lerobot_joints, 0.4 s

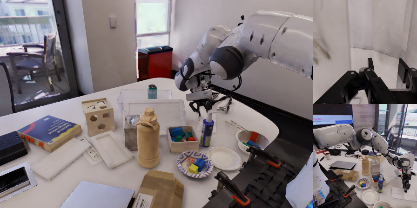R joints -7 82 -34 -60 23 125 23, 589 -371 39, -27 -17 -95, 78 53 -32, 40. Camera 35 516 639, 65 -60 -47, -67 -75 2
{"j1.pos": -6.8, "j2.pos": 81.8, "j3.pos": -33.8, "j4.pos": -60.2, "j5.pos": 23.1, "j6.pos": 124.6, "j7.pos": 22.7, "grip.pos": 46}

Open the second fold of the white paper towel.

{"j1.pos": -7.7, "j2.pos": 81.0, "j3.pos": -33.4, "j4.pos": -61.6, "j5.pos": 22.9, "j6.pos": 126.4, "j7.pos": 21.2, "grip.pos": 27}
